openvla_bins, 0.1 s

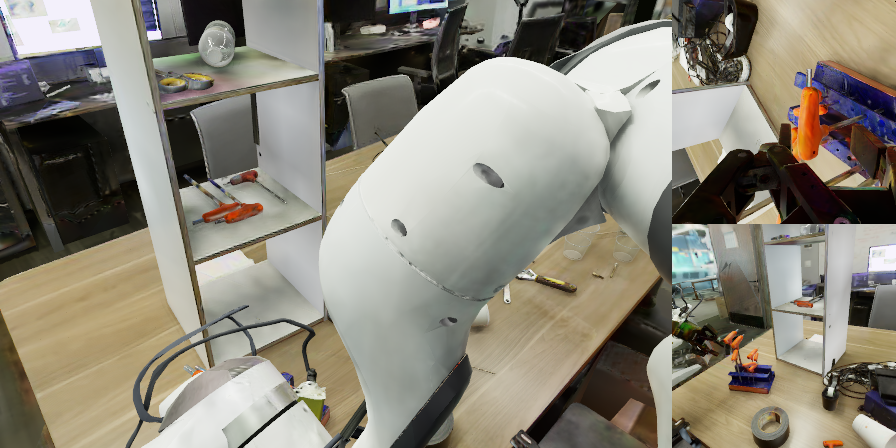R -87 283 685, 23 16 96, -15 98 -12, 44. Camera 836, 0 -85 -53

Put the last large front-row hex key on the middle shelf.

130 129 135 128 126 127 145
